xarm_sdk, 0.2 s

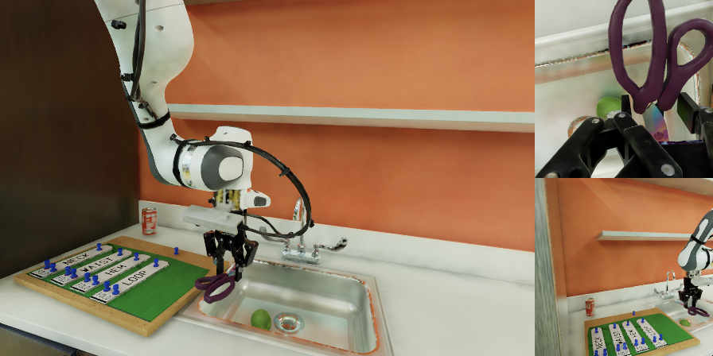R 461 -124 200, -1 0 -100, 14 99 0, 45. Camera -78 -368 532, 95 28 -16, 29 -96 5
arm.set_servo_cartesian([461.2, -123.7, 200.2, -180.0, -0.4, 172.1])
arm.set_gripper_position(456)

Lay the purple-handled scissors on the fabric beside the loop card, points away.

arm.set_servo_cartesian([450.5, -81.5, 209.1, -180.4, -0.4, 170.5])
arm.set_gripper_position(57)
